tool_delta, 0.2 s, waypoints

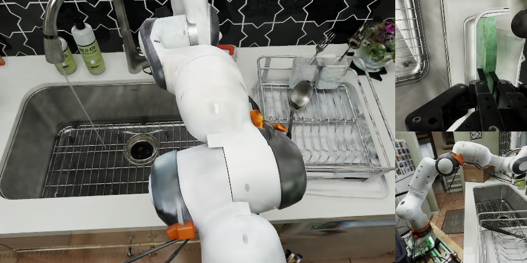R -19 681 730, 1 94 34, 3 -34 94, 8. Camera 764, -1 84 54, 100 1 0

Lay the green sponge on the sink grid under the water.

R488499472500500500499
